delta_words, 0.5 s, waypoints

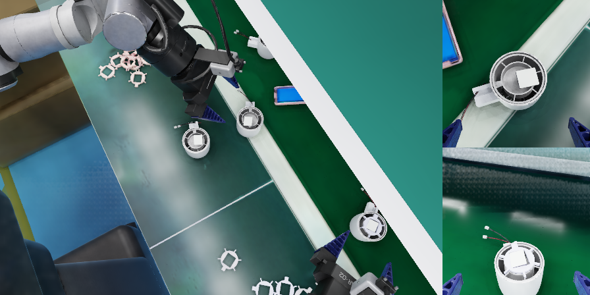R 274 638 0, 61 31 73, 77 0 -64, 89. L 17 653 311, 65 73 -24, -35 1 -94, 88. Camera 745, 0 95 30, 100 0 0

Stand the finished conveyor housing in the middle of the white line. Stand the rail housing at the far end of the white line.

R left 3 down 7 away 1 ccw 1 close 1 L right 8 down 7 near 5 cw 2 tipleft 1 close 1
